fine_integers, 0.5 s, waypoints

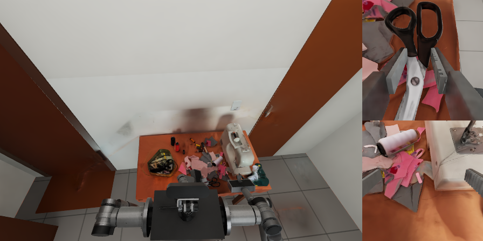R 309 -388 122, 78 3 -63, 5 -100 1, 92. L 267 -199 61, 9 -71 -70, -99 -12 0, 26. Camera -113 31 1274, 65 -2 -76, -1 -100 1
30927,-38802,12172,-28266,-800,-13489,9200,26726,-19927,6057,18696,-16576,7964,2605

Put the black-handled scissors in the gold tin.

31041,-38912,12397,-28235,-805,-13513,9200,33757,-8354,7101,18991,-16449,6861,1034
